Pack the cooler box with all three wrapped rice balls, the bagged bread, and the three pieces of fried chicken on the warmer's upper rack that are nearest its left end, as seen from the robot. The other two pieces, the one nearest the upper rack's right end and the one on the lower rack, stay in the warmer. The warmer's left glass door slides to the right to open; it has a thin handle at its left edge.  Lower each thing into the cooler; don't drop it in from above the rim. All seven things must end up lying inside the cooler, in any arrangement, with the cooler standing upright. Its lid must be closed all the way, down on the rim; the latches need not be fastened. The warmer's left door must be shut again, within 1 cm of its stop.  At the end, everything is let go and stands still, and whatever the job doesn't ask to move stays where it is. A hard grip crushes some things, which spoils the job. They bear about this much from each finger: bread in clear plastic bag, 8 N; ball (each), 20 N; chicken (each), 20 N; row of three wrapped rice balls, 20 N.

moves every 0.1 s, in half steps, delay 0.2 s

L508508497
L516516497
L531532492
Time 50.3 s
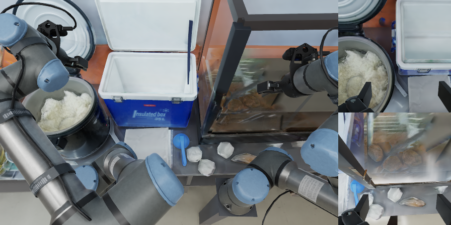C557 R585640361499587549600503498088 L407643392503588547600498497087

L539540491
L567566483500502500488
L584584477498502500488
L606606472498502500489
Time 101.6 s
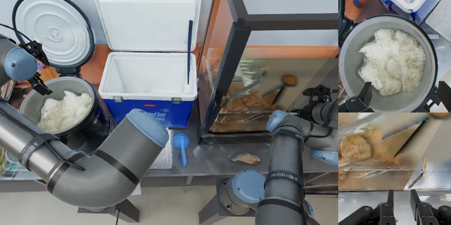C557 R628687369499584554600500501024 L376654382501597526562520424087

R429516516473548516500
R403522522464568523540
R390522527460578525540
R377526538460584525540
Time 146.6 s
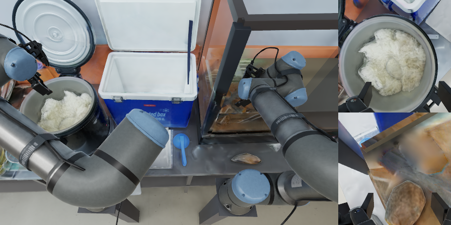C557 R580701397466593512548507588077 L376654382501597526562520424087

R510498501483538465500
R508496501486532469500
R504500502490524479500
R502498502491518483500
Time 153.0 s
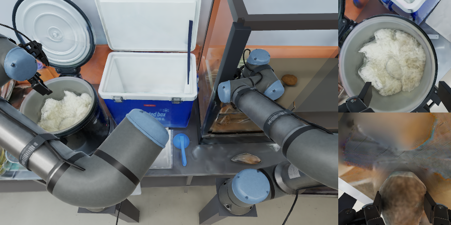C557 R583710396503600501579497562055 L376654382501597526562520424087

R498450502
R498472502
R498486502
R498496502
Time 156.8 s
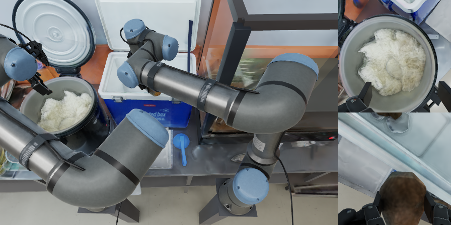C557 R476683404515599499583489555055 L376654382501597526562520424087

R395544615507498489500
R422584604514498495500
R443614595518498501500
R480646572525496506500
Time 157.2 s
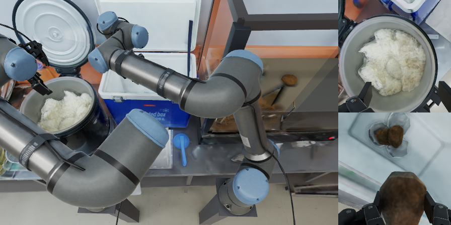C557 R455688424521598503581481555055 L376654382501597526562520424087

R497654558529494508500
R513660543527496506500
R515652541522498504500
R522658530508504505500
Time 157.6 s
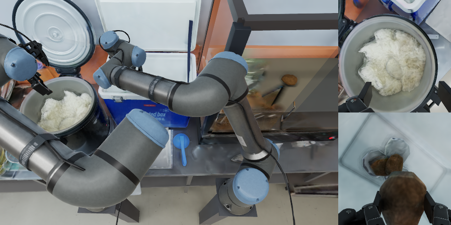C557 R451712437517597518581476554055 L376654382501597526562520424087

R532662526499510508500
R533646513489514509500
R531630508485514509500
R520598502488510505500
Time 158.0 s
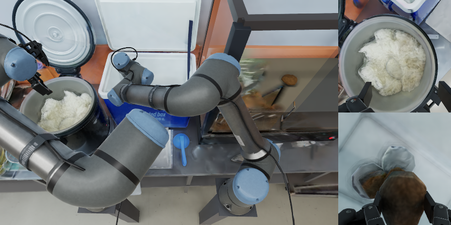C557 R454739443513596523584477550055 L376654382501597526562520424087

R512578501494504502500
R506542500
R506522498
R506506498
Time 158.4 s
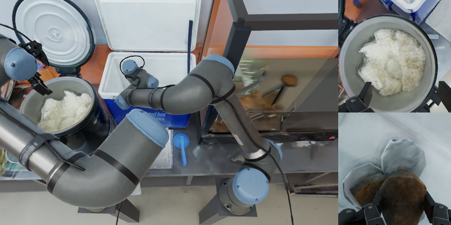C557 R457754444510598517587483546055 L376654382501597526562520424087

R504506498
R502504500
hold
hold
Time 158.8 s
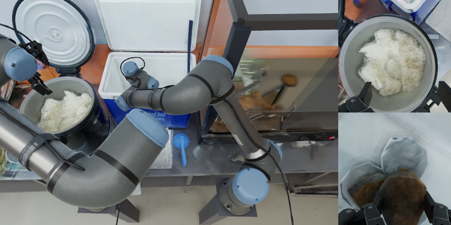C557 R457757443511598517587483547055 L376654382501597526562520424087

hold
hold
R500500500500500500514
R500498500500500500514
R500498500500500500514
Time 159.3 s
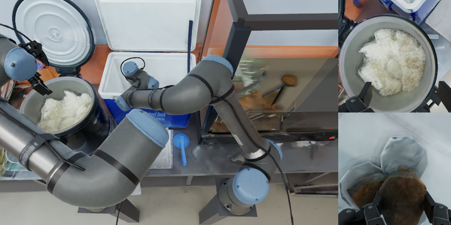C557 R457757443511598517587483547055 L376654382501597526562520424087

hold
R498474500
R496448498502500498500
R490402495510496493500
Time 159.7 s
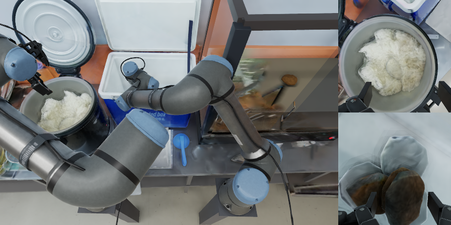C557 R457757443511598517587482547069 L376654382501597526562520424087

R481374489515494491500
R476350480513490491500
R476344474508490493500
R479348468494492496500
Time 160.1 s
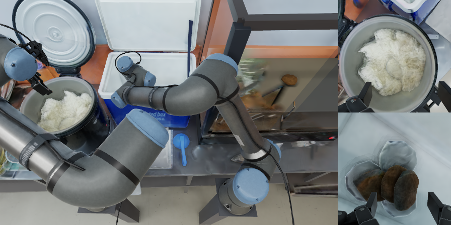C557 R456741442515596522584476548069 L376654382501597526562520424087

R481354465486496497500
R486370469472506498500
R490382473466512499500
R491402483466516499500
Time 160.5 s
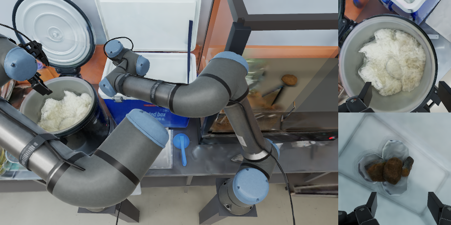C557 R452715437517597518582475552069 L376654382501597526562520424087

R493424487468514497500
R493444490478510496500
R493454489486506497500
R495476490494502498500
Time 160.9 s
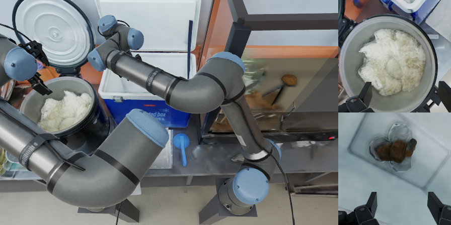C557 R451697433519598497586485549069 L376654382501597526562520424087

R498488496
hold
hold
hold
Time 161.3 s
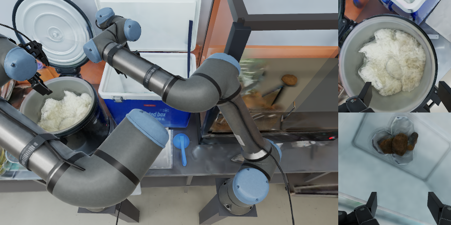C557 R450693432520598492586486548069 L376654382501597526562520424087

hold
R511500487
R522498476502502500500
R546492448504502504500
R561484431508502505500
R589482403509504507500
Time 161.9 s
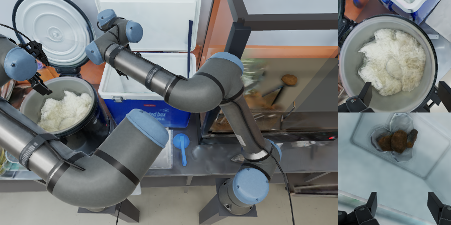C557 R452693430521598492586486548069 L376654382501597526562520424087

R600480392509506509500
R613480383507510510460
R611480385505512510460
R614480387503514510460
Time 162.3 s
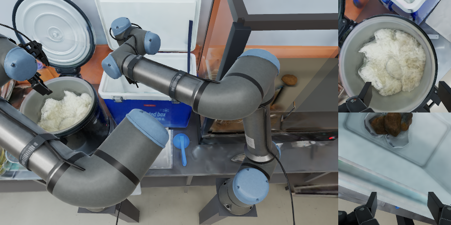C557 R466691415517598496588487545069 L376654382501597526562520424087

R612480387503514512460
R613480385503514512463
R613480385505514510472
R611482383507512510482
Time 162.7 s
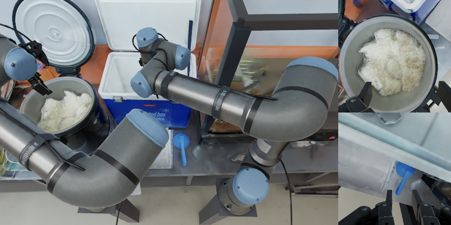C557 R489688392510599497593492537023 L376654382501597526562520424087

R609484381509512507500
R613486381509512507500
R619486384508512505500
R631496404506514506500
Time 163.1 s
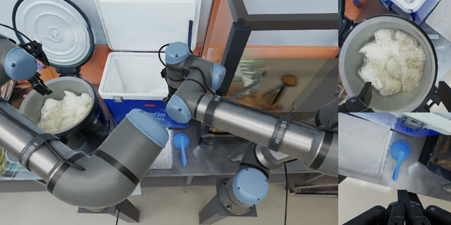C557 R509685371504600501596496529001 L376654382501597526562520424087

R640502419506514504500
R650512442504518504500
R655514456502518504500
R659520478502518504500
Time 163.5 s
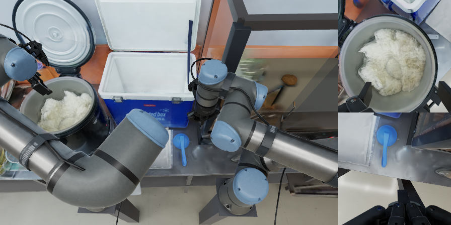C557 R533684354502600504598497520001 L376654382501597526562520424087

R660522490502514502500
R661520503506512502500
R661516511508510501500
R662512521518508503500
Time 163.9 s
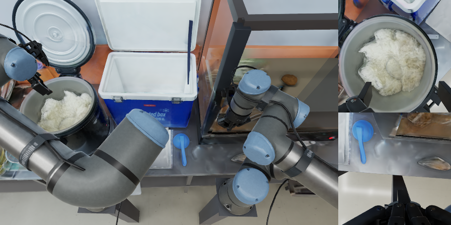C557 R561688350500600506599499510001 L376654382501597526562520424087

R661508528524506502500
R659506536532504501500
R656502540536504501500
R654502542538504501500
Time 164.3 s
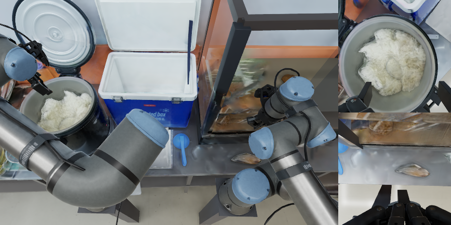C557 R590689354500598518600500505001 L376654382501597526562520424087

R654500542538504501500
R650502540536502501500
R646502541536502501500
R619510539526502502500
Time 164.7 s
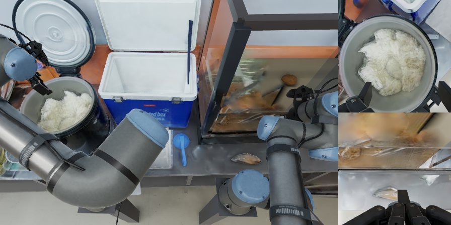C557 R618689362499591540600499503001 L376654382501597526562520424087

R599512540516502501500
R567516535506500502500
R555514532
R525508518
